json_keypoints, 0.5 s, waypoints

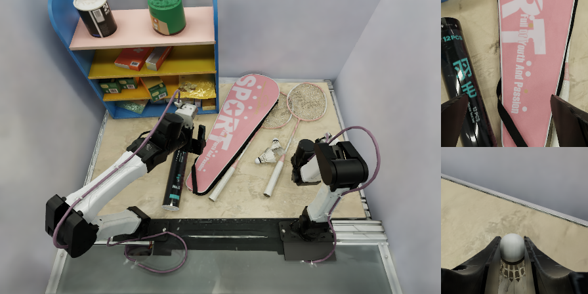R 308 -437 77, 44 -89 -9, -90 -44 -1, 22. L 285 113 201, 71 -38 -59, -38 -92 13, 86. Camera -166 10 954, 49 0 -87, 1 -100 0
{"right": {"points": [255.1, -330.1, 87.8, 326.6, -428.1, 76.8, 289.0, -446.5, 76.3]}, "left": {"points": [200.5, 158.7, 272.8, 265.4, 64.6, 208.4, 305.6, 161.7, 194.3]}}

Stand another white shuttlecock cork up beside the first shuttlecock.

{"right": {"points": [253.9, -329.6, 84.0, 343.7, -417.7, 70.2, 271.9, -454.2, 70.6]}, "left": {"points": [200.5, 158.7, 272.8, 265.4, 64.6, 208.5, 305.6, 161.6, 194.5]}}
